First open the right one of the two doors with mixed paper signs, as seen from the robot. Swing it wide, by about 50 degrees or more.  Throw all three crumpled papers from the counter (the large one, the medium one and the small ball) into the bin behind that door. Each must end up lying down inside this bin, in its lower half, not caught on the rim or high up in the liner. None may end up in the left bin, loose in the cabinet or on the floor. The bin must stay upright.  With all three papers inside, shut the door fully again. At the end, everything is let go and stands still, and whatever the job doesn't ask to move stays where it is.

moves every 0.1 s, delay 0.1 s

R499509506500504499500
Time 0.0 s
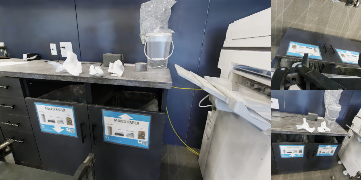C518 R472475331490598518400491497088e433412207

R498518513500509499500
R498529522500514498500
R497537528500518497500
R498537527500518497500
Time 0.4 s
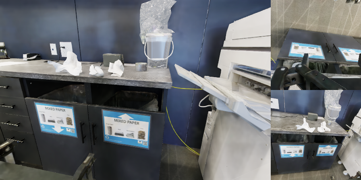C518 R471479334493598519400492505088e433411209

R498539528500519498500
R499539529500520498500
R500536528500519498500
R500538529500519498500
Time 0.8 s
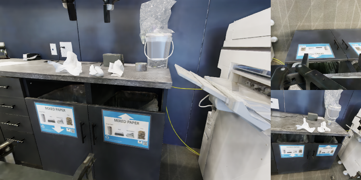C518 R470489340498598519402494520088e432407215

R499539531500520498500
R499537529501519498500
R499539530500520498500
R499540531500520498500
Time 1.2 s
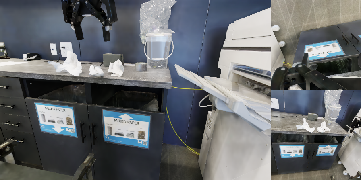C518 R468501349505598518408497540088e432401228

R499538529500519498500
R499539531500519498500
R500539532500520497500
R502536533500518497500
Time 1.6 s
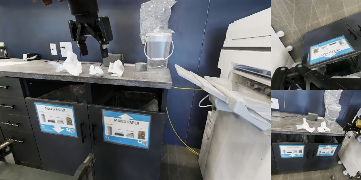C518 R467512355510598516418499557088e432396242

R501537535501518497500
R501539536502517497500
R501541537502517497500
R500543538503516497500
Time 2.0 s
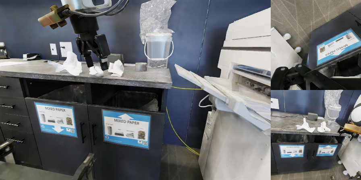C518 R467523363517597514429502571088e435395258

R500543540504515497500
R499543540505514497500
R499544541506512497500
R500544541507511497500
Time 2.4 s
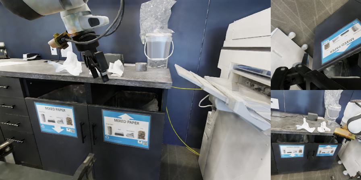C518 R467535371526596514440505580088e442397275

R500544541508510496500
R501545541509508495500
R502545540509506494500
R503545539509505493500
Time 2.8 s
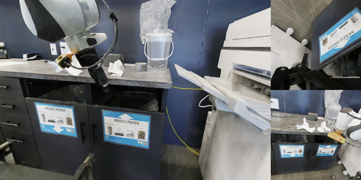C518 R467547380533593519448501585088e452403291

R506544539509504491500
R508543539510503489500
R508542539510502488500
R508540538510501488500
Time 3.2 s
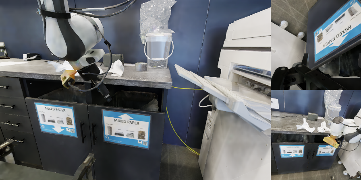C518 R468559389541588526450498586088e456411305

R507537536510500489500
R507531532509500490500
R506526527508500492500
R506520523507500493500
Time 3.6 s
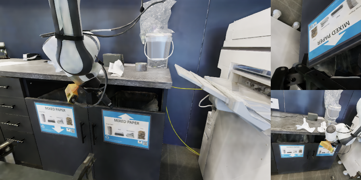C518 R469569396549581532449496586088e456420315

R505515520506500494500
R505511517505500495500
R504509514504500496500
R504507513504500496500e504512509
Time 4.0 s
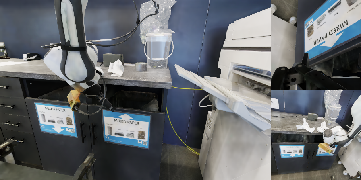C518 R470575401553577537449494586088e456426320

R504507512504500496500e505512508
R503507511504500496500
R502507510503500497500
R502505508503500498500
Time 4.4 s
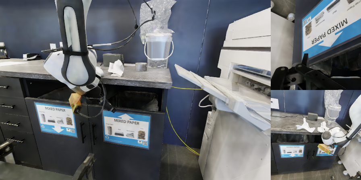C518 R471577403555574539449494586088e456429322

R502502507
R502500506
R502499505
R502498504
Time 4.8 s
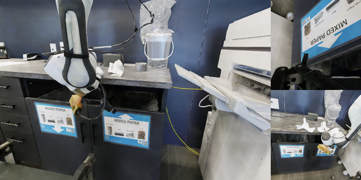C518 R471578404556573539448493585088e457431323

R501499503
hold
hold
hold
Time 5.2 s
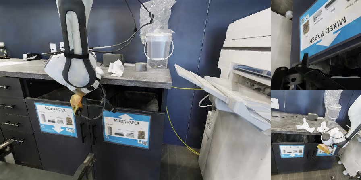C518 R471578405556572540448492585088e457431324

hold
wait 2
R504502507
R509504515
R516507526
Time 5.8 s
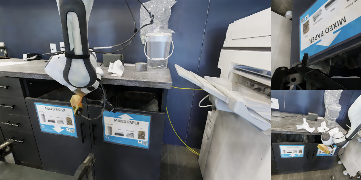C518 R472578405556572540449492585088e457431324

R521510534
R523515538
R523519539497498500500
R517526532497498501500e515535514
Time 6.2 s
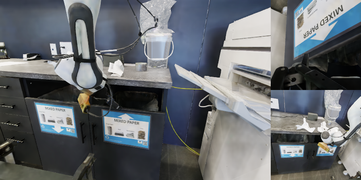C518 R477578413558570541450491586088e459435326

R512531525496498502500e513536513
R506532516497498503500
R502531512497497503500
R497522501497497502500
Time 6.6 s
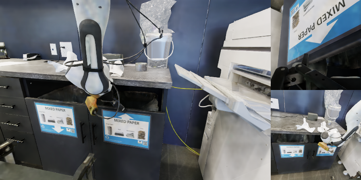C518 R483585421559570540450492586088e463445329

R493513492498497502500
R491506482497497502500
R490500474497497503500
R489499460494497504500
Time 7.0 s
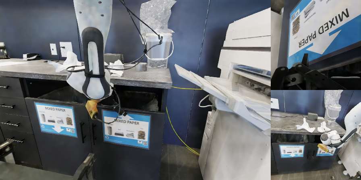C518 R483590420558571540449493586088e464448331

R488499448491497506500e510473484
R489499447491498507500e512473484
R491499442489497508500
R494499439488496508500
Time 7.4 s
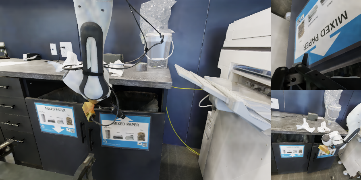C518 R481591411556574537449495586088e466445328

R496498437487496508500
R497496450490496506500
R499495449489496507500
R501494448489496507500
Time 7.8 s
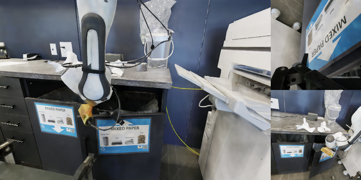C518 R480592398550581532448499585088e470440325

R503493445489496508500
R503492455491497506500
R505492452491496507500
R507492450490496508500
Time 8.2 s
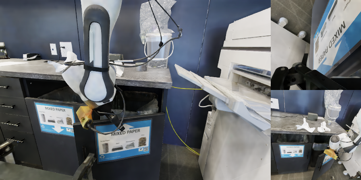C518 R482593386544586526446502584088e473436321

R508492447490495509500
R511493443490495509500
R512493442490495509500
R511493447491496508500
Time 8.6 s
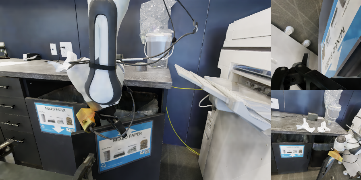C518 R485594374537591520444505583088e476433317

R509493453492496508500
R507493460493496507500e509486482
R505492468495496506500
R503490475496496506500
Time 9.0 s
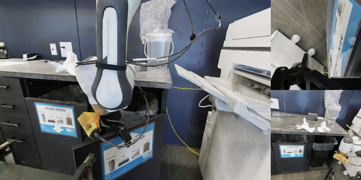C518 R489595361531594514442507581088e481431313

R502490480497496505500
R502489483498497504500
R501490484498497504500
R501490485498497504500
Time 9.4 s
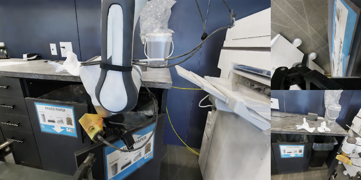C518 R490595357528595512441507580088e483431311

R502490484498497504500
R502490484498497504500
R501490485498497503500
R500490487498498502500
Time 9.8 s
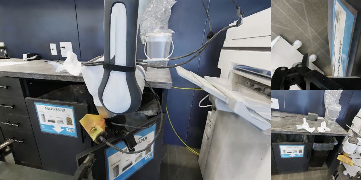C518 R492595355526596511440507580088e484431310

R499490490499498502500
R498489492499498502500
R498489494
R498489494
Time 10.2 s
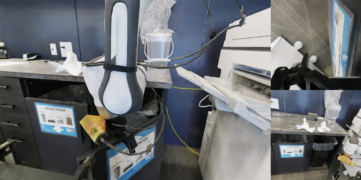C518 R492596353525596510440507579088e484430309

R499490495
R499492496
R499495498
R499499499
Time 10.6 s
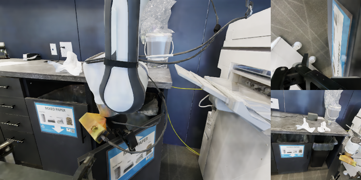C518 R492593352523597511438506578088e484429308

hold
R499503501
R499503501
R500503501
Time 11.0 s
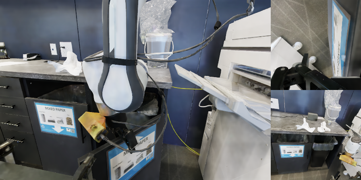C518 R491592351524597510438507578088e483428308

R500503501
R501503501
R501503501
R501503501
R500503501
R494495509
R487488516
R476476528
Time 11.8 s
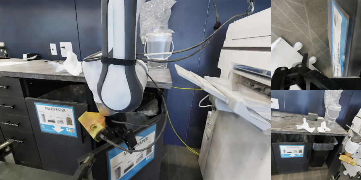C518 R491592352523597510439507579088e482427308

R467464536502499498500
R459454539504499496500
R455449535505500493500
R454448527506501490500
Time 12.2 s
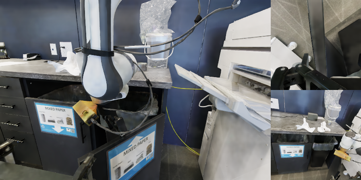C518 R482587362522597511439505579088e476425310

R455449522506501487500
R455450520507502487500
R456450519508504486500
R457450520508504486500
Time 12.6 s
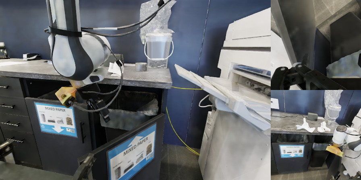C518 R464573374531594517439505579088e462416308

R457450521509504486500
R457451522509504487500
R457451522510504487500
R458452525510504487500
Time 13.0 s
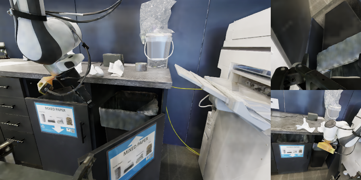C518 R451562381540589522440506580088e452411305

R458452527510504487500
R457452529510505488500
R456453530510505488500
R455453531510504488500
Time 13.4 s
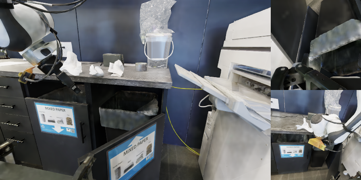C518 R434548389551581529443507582088e442408303

R454454532510504488500
R453457532510504489500
R452460533510505489500
R452462533510505490500
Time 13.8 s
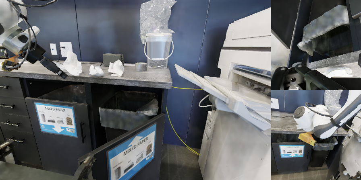C518 R421536396559573535444506583088e435408302

R451464534509505490500e470521522
R455470533509505491500e470524524
R459474532508505492500
R464479530507505493500
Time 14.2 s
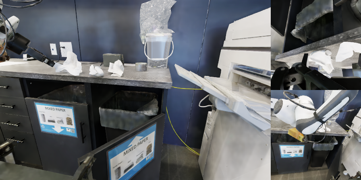C518 R404523405567562540446504584088e427413307

R467485532507505493500
R467489535507505493500
R467491537507504492500
R465497539506503492500
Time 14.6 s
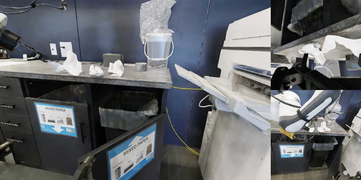C518 R393518412572556541449503586088e419420312

R464500540506503493500
R466503540505503493500
R469504539505503493500
R473504537505503494500
